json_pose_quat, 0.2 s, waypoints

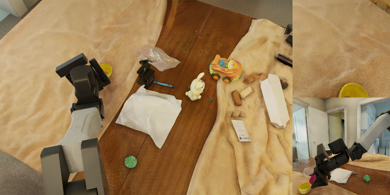R 418 384 80, 64 65 -40, 77 -56 31, 56. Camera 142 -6 752, 40 25 -88, 53 -85 0
{"arm": {"position": [0.418, 0.384, 0.080], "rotation": [0.123, -0.705, -0.451, -0.532], "gripper": 0.056}}

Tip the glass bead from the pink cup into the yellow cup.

{"arm": {"position": [0.409, 0.382, 0.075], "rotation": [0.204, -0.729, -0.354, -0.549], "gripper": 0.051}}
